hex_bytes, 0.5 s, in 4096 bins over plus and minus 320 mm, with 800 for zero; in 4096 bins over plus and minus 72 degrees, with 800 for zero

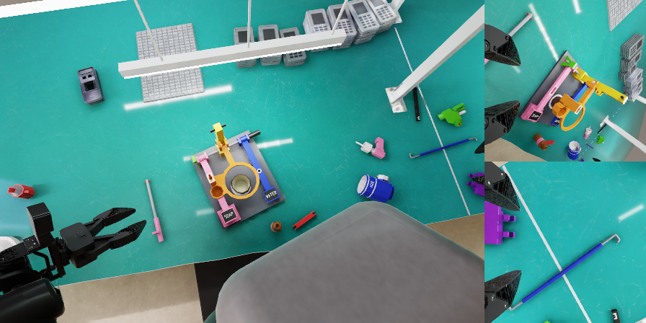R 702 805 213, -11 99 5, 30 -2 95, 82. L -266 709 53, 68 56 47, 72 -41 -56, 49. Camera 861, 0 96 27, 100 0 0

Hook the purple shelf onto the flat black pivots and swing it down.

6B67787DC80D77884C1D3800800800800800800756
